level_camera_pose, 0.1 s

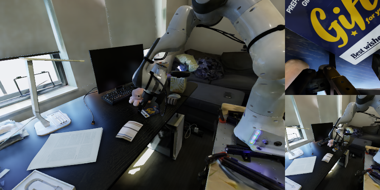R -35 490 777, -38 91 13, -36 -2 -93, 54. Camera 502, -2 43 90, 100 5 0
R491622444462591513464498407054

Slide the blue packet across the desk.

R503625441468593515456499410054
